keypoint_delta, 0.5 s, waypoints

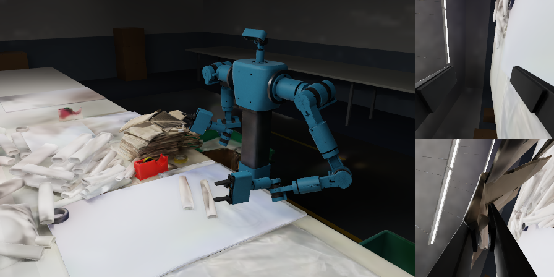R -141 594 2009, -89 -38 -23, -41 91 9, 9. L 41 755 1402, -91 -4 -42, -7 100 6, 72. Camera 951, 0 34 94, 100 0 0

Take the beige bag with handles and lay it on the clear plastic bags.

R438517325541515413548498407 L500500500
